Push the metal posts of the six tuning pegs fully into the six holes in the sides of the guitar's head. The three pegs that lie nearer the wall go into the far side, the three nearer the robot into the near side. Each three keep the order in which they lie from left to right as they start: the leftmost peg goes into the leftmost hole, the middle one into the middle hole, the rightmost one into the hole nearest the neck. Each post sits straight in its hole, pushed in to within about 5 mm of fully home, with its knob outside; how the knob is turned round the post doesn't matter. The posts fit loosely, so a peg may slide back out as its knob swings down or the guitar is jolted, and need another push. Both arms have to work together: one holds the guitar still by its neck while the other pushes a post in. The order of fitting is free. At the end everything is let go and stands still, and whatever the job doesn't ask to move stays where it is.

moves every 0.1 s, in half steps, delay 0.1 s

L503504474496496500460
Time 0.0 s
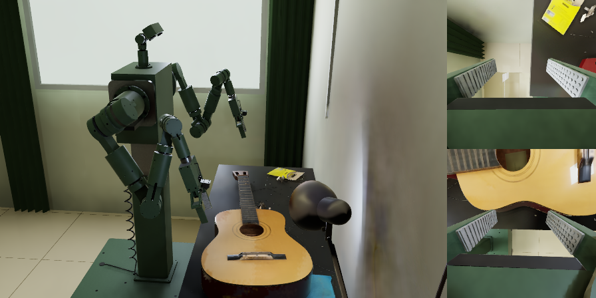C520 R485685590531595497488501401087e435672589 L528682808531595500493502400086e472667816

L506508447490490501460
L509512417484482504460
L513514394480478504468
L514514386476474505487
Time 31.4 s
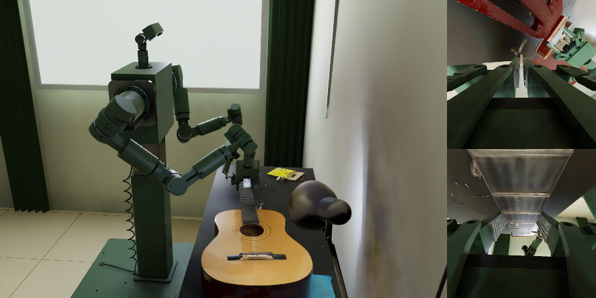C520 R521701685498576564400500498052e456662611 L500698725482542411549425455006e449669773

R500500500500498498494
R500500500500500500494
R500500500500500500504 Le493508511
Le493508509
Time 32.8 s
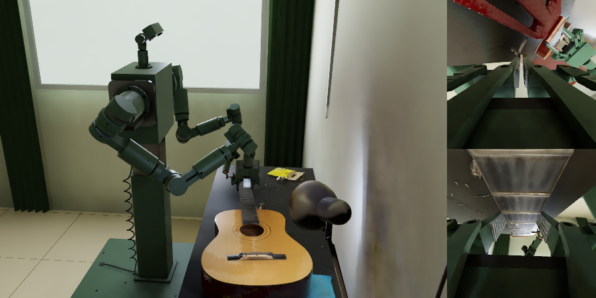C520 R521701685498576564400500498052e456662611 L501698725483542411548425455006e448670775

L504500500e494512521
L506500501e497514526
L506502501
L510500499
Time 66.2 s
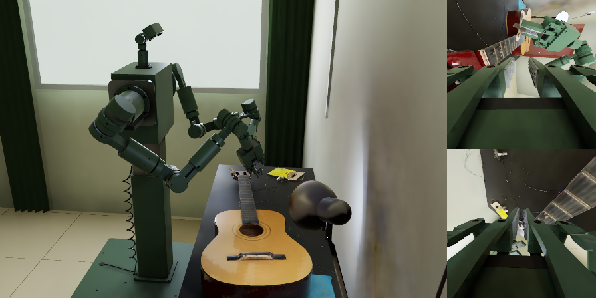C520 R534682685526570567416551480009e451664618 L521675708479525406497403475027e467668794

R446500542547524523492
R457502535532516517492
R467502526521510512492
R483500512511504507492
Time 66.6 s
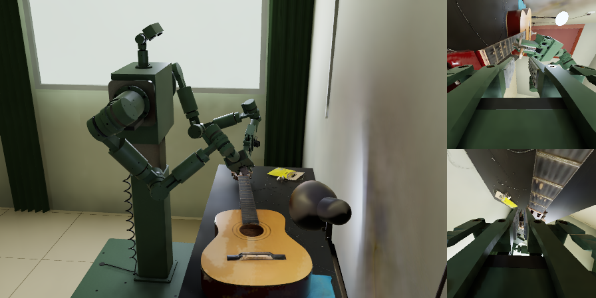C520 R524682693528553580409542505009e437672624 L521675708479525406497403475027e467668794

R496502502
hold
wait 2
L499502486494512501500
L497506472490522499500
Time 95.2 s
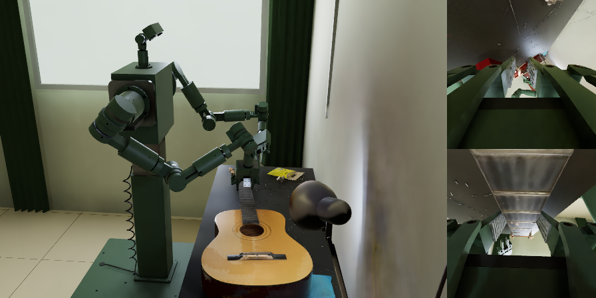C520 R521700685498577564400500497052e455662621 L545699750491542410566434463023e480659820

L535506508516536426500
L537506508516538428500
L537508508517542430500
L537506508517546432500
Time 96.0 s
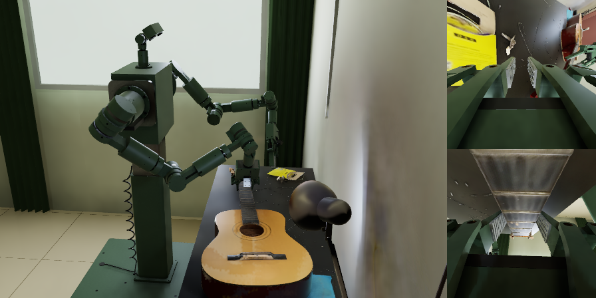C520 R521700685498577564400500497052e455662621 L562703754496571430446440441023e491648821

L535508506514538462500
L523512493508524477500
L510520483503510492500
L505512489
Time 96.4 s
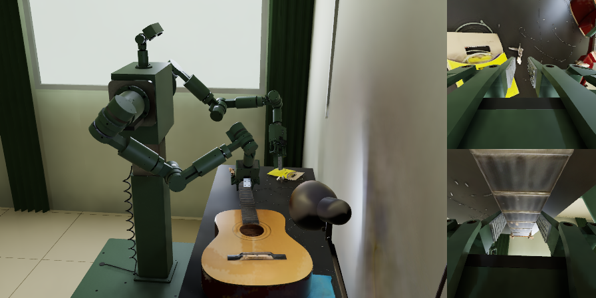C520 R521700685498577564400500497052e455662621 L567707753497577436425456450023e495642819

hold
hold
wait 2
L501516492498504498500
L502532482494508497500
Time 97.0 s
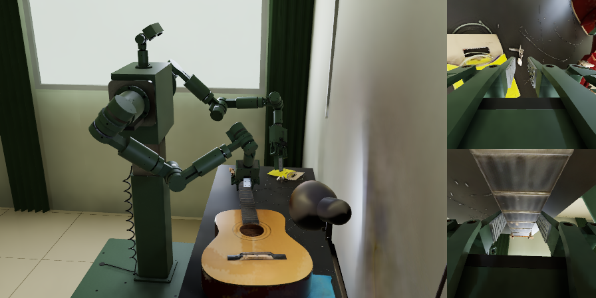C520 R521700685498577564400500497052e455662621 L568709752497576436424456452023e496641818

L500526482496504498500
L500518484
L498520484
L499516486
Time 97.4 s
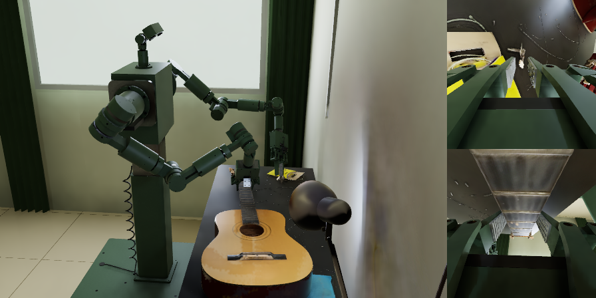C520 R521700685498577564400500497052e455662621 L568713749496575434423456454023e497640815

L499508492
hold
L500500500500500500476
L500500500500500500476
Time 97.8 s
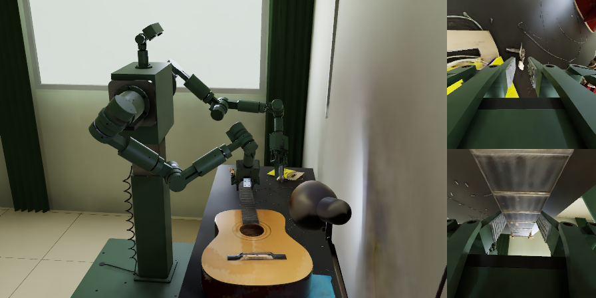C520 R521700685498577564400500497052e455662621 L568715747496575434423456454012e497640814

L500500500500500500488
hold
hold
hold
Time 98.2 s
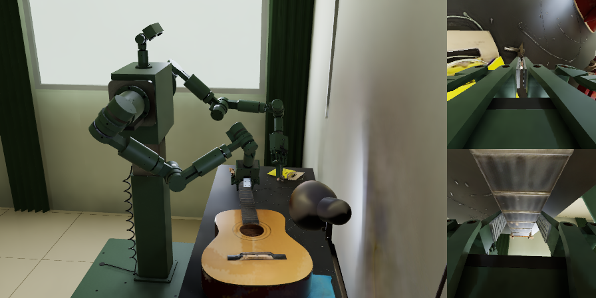C520 R521700685498577564400500497052e455662621 L568715747496575434423456454004e497641815

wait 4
L500482514
L499464530
L490472523496480515496
L483482510491462527496
L474492503486450540496
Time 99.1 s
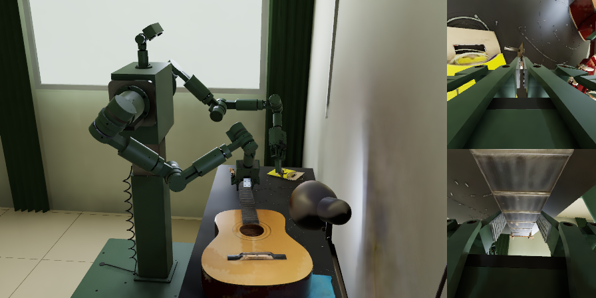C520 R521700685498577564400500497052e455662621 L566708751498572431436447445004e492646819

L470496499481440550496
L470498497478440557496
L470498497476442559496
L474496497476444559496
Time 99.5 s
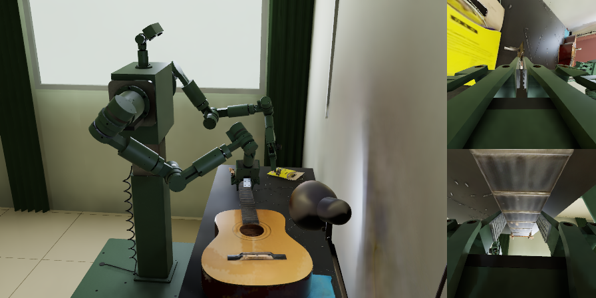C520 R521700685498577564400500497052e455662621 L560707751505561421494421439004e481658820

L474496497474446561496
L474496497473450565496
L474498497473452565496
L475496495471456565496
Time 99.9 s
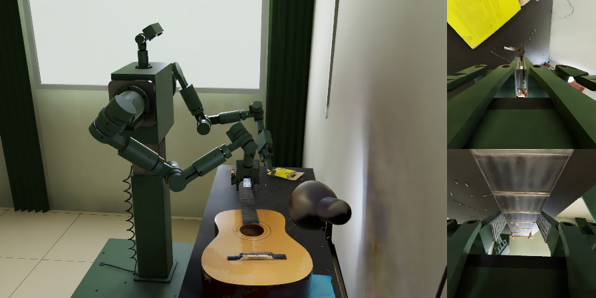C520 R521700685498577564400500497052e455662621 L554705750512547413555423466004e471667816

L473496495469458568496
L474494497467462570496e463522460
L472494497465464570496e465516459
L473492495465468570496
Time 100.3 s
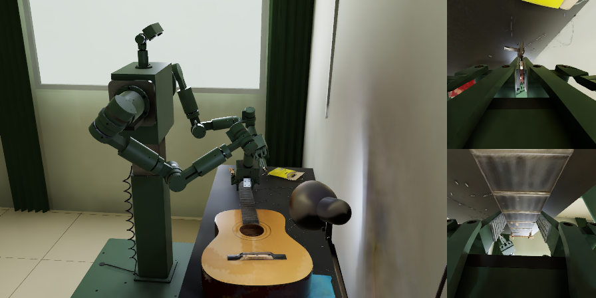C520 R521700685498577564400500497052e455662621 L548704749518532407592462505004e462672809

L469494495463472572496
L471494493470478560496
L473496491475484547496
L472500483485492528496
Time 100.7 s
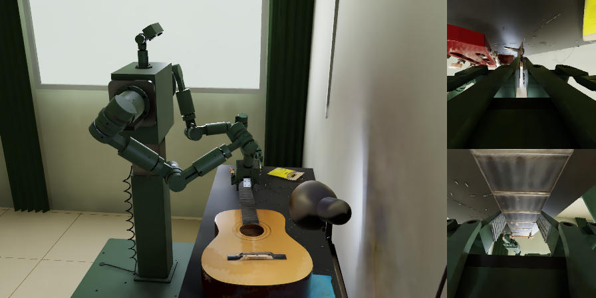C520 R521700685498577564400500497052e455662621 L542702748523518404596511525004e455675803

L471504473497498508496
L484504484
L498502496
hold
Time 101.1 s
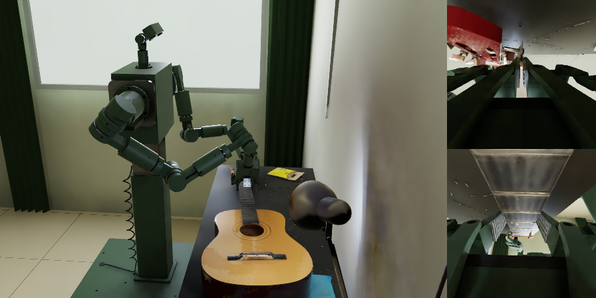C520 R521700685498577564400500497052e455662621 L539703744523518404595515526004e450676799

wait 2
L498500498501500494496
L496500498503500488496
L498502498501500492496
hold
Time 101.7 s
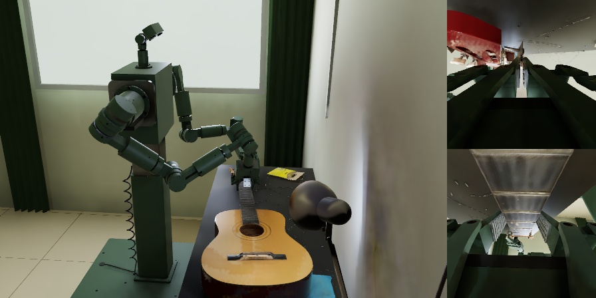C520 R521700685498577564400500497052e455662621 L538703744524518405596509526004e450676799

hold
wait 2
L496500500500500502496
L494500501502502502496
L494500501
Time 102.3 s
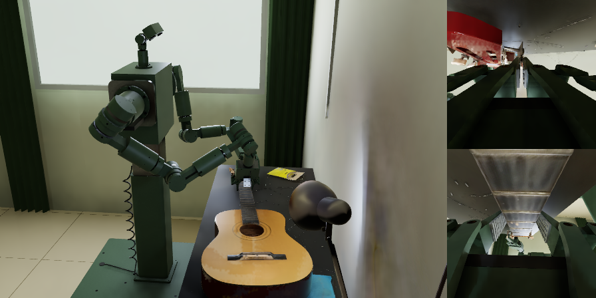C520 R521700685498577564400500497052e455662621 L537703744523518405596510525004e449676798

L494498501
L490500499
L488502499
L494502501
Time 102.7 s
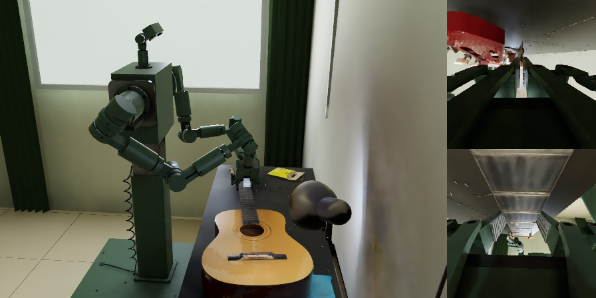C520 R521700685497577564400500496052e455662621 L536703744524519405596509526004e448676798

L498500500
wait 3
L504500500
L510500499
L512500501
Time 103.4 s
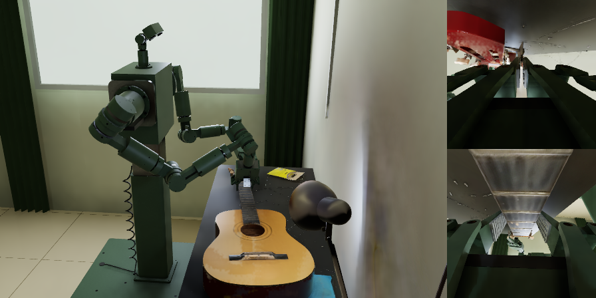C520 R521700685498577564400500497052e455662621 L537703744523518404596510525004e449676798

L512500501
L508500501
hold
hold
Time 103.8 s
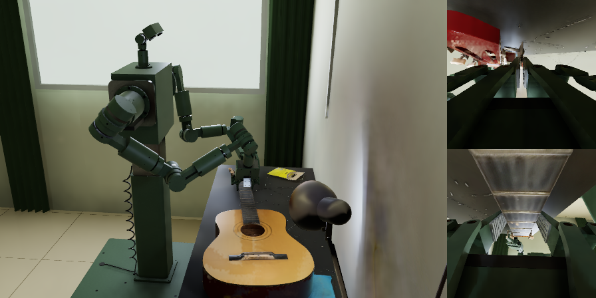C520 R521700685498577564400500497052e455662621 L538703744523519404596510525004e450676799

hold
L498500502498496502496
L496500504496492504496
L496500500498494502496
L496500498
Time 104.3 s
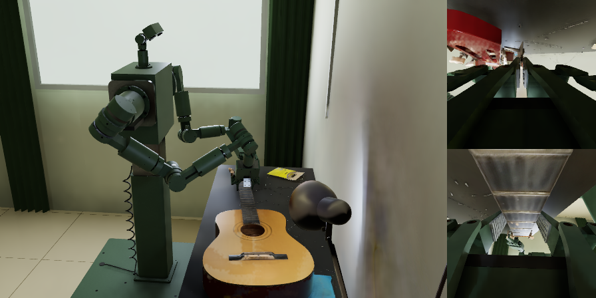C520 R521700685498577564400500497052e455662621 L538703745526518405595512528004e448676798

L494502501
L492502501
L490500499
L490500499
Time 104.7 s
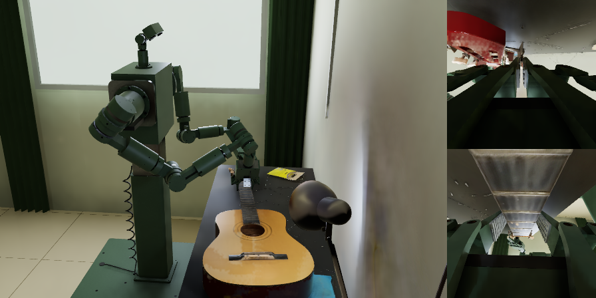C520 R521700685498577564400500497052e455662621 L536703745527518405595512529004e446677797

L494500501
hold
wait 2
L504500500
L510500499
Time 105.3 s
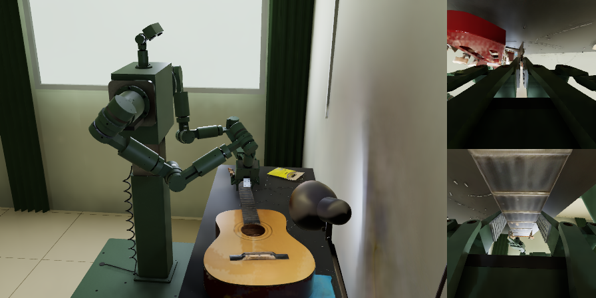C520 R521700685497577564400499497052e455662621 L536703745527518405595512529004e446677796

L512500501
L512500501
L508500499
hold
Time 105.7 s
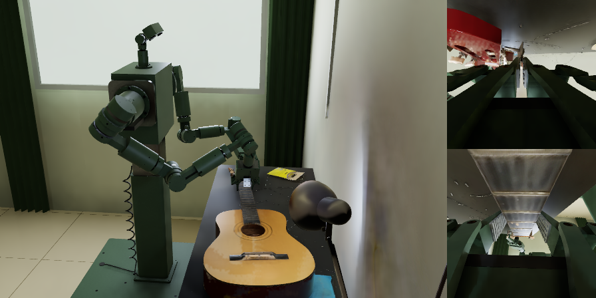C520 R521700685498577564400500497052e455662621 L538703745527518405595512529004e447677797

hold
hold
L498500500
L496500498
L494500499
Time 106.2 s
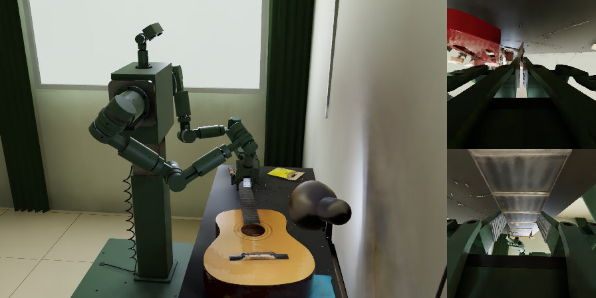C520 R521700685498577564400500497052e455662621 L538703745527518405595512529004e447677797

L494500499
L494500499
L492500499
L490500499
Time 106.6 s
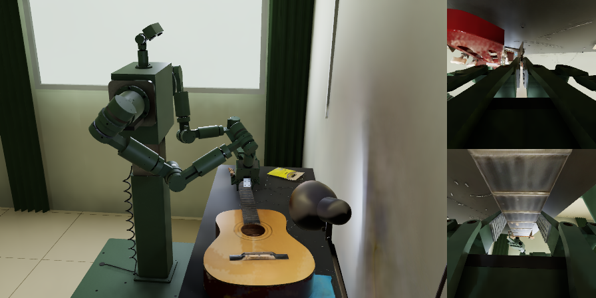C520 R521700685498577564400500497052e455662621 L536703744527518405595512529004e446677796

L490500501
L494500501
hold
hold
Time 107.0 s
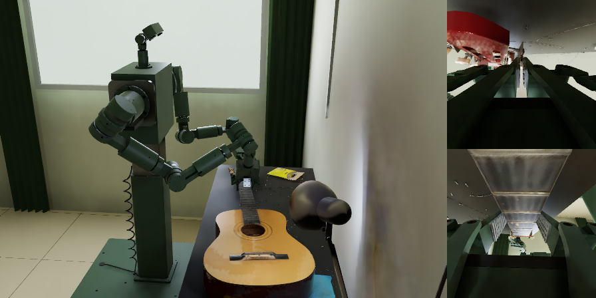C520 R521700685498577564400500497052e455662621 L535703744527518405595512529004e445677796

hold
L490500499500502500496
L479500496502504500496
L480502498
L484502500
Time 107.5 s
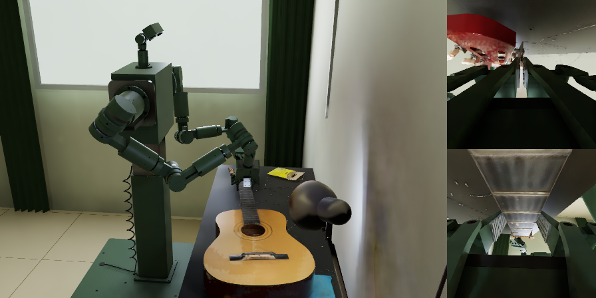C520 R521700685498577564400500497052e455662621 L532703744525518405596511527004e443677795

L484500500
L484500500
L492500499
hold
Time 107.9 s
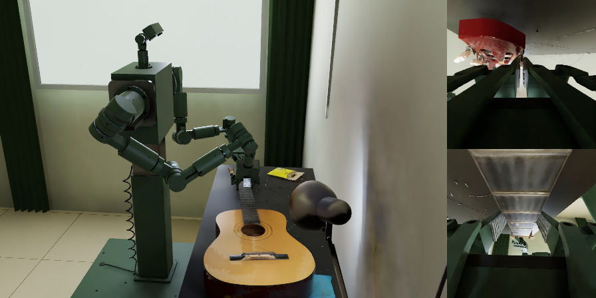C520 R521700685498577564400500497052e455662621 L529703744525519405595511527004e441678795

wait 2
L500500500500500500509
hold
L498502504498502504500
L499504508497506510500
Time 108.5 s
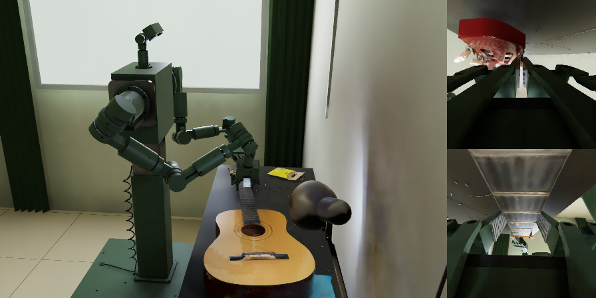C520 R521700685497577564400500497052e455662621 L529703744524518405595513527004e442678796

L501504510497506510500
L503502510497506508500
L501502510497508508500
L503502510497508506500
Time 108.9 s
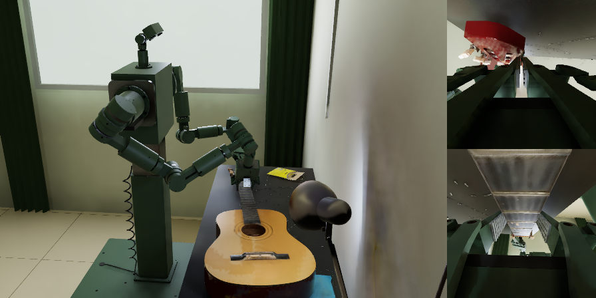C520 R521700685498577564400500497052e455662621 L529704746517517403596521521004e446677800

L503502506
hold
hold
hold
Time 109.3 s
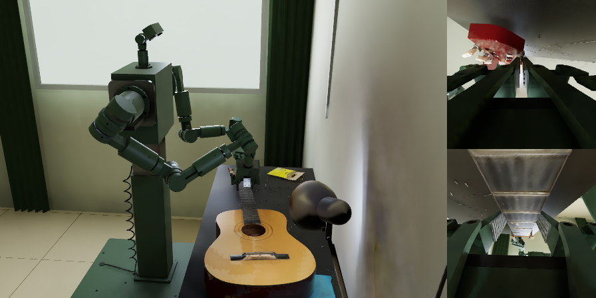C520 R521700685498577564400500497052e455662621 L529704747515516403596523519004e449677802

L500500500500500500523
L500500500500500500523
L500500500500500500517
hold
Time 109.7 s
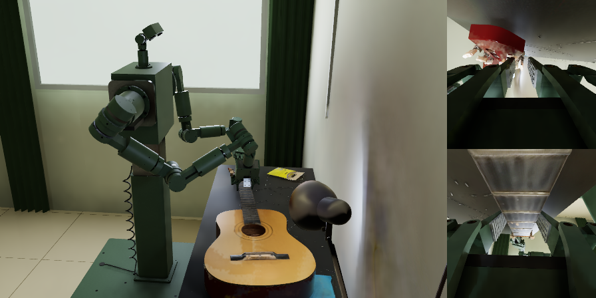C520 R521700685498577564400500497052e455662621 L529704747515516403596523519026e449677802

hold
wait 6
L495494531
L490488561
L492470575
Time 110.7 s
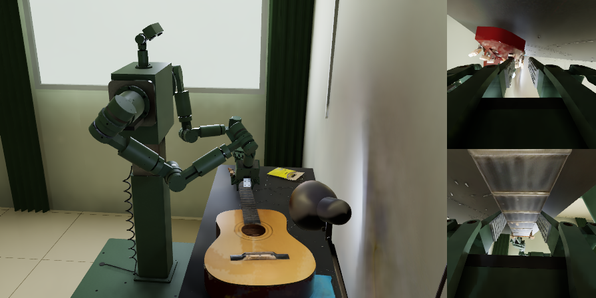C520 R521700685498577564400500497052e455662621 L528703753515516402596523518026e449677805

L490452579
L494448559
L496448539
L498470518
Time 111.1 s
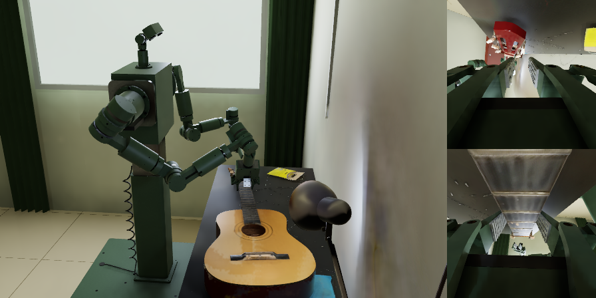C520 R521700685498577564400500497052e455662621 L526691766515516402596523518026e450676812

L502494504
hold
hold
hold
R500500500500500500527
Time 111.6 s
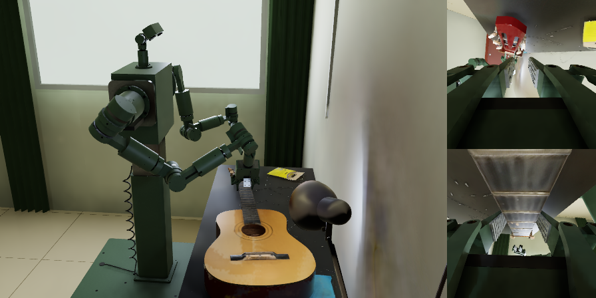C520 R521700685498577564400500497052e455662621 L526691767515516403596523519026e450676812

R500500500500500500527
R500500500500500498521
R500500500500500498505
hold
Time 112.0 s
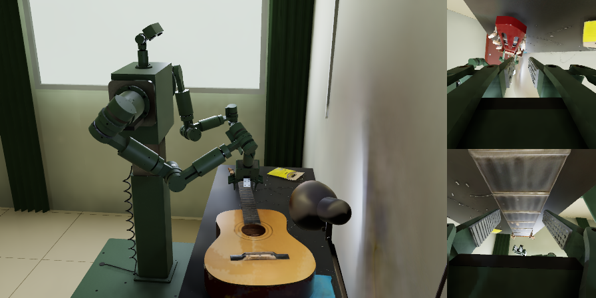C520 R521700685498577564400500497077e455662621 L526691767515516403596523519026e450676812

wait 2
R500474500
R500450500
R502428502
R502414502
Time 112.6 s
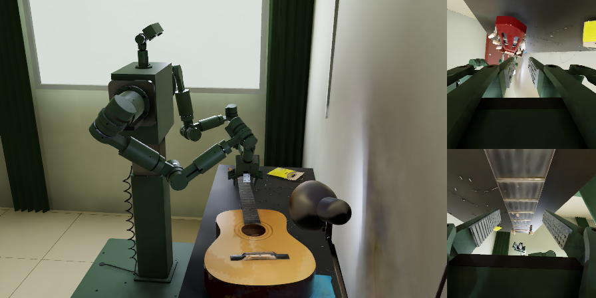C520 R521691685498577564400500497077e457659622 L526691767515516403596523519026e450676812

R504428502
R504448500
R502474500
R500494502
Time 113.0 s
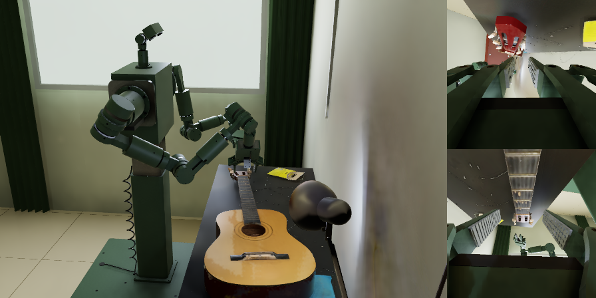C520 R521679685498577564400500497077e462655623 L526691767515516403596523519026e450676812

hold
hold
hold
hold
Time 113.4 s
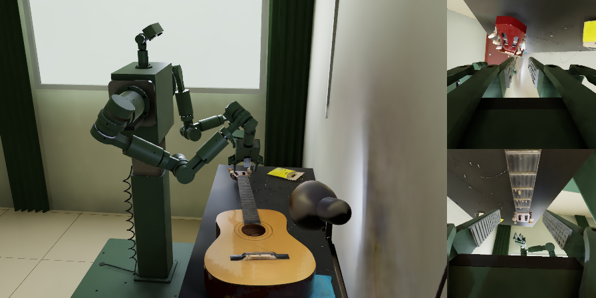C520 R521679685498577564400500497077e462655623 L526691767515516403596523519026e450676812

hold
hold
hold
hold
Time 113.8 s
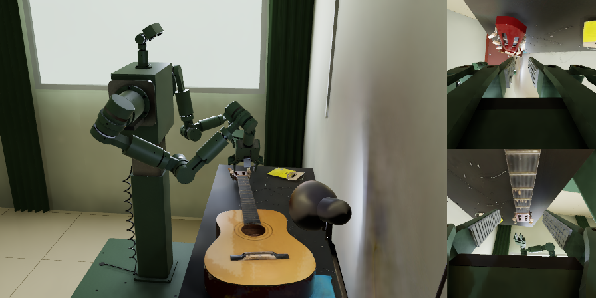C520 R521679685498577564400500497077e462655623 L526691767515516403596523519026e450676812

hold
hold
hold
hold
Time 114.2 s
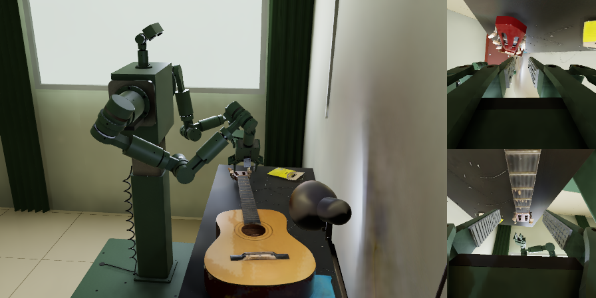C520 R521679685498577564400500497077e462655623 L526691767515516403596523519026e450676812

done
